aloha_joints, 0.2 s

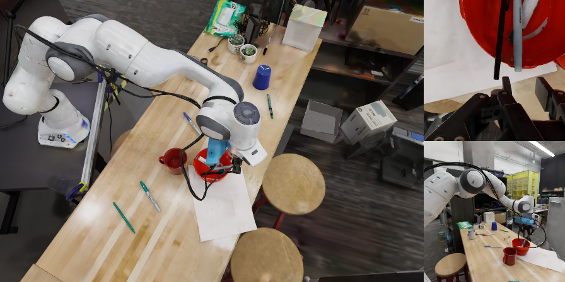R joints -9 40 -18 -82 12 121 -18, 670 -273 101, 0 -2 -100, 19 98 -2, 34. Camera 548 -640 1023, 4 45 -89, 100 -8 1
[-0.149, 0.698, -0.307, -1.434, 0.216, 2.120, -0.315, 0.39]

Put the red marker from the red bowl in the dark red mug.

[-0.157, 0.669, -0.303, -1.479, 0.227, 2.136, -0.332, 0.39]
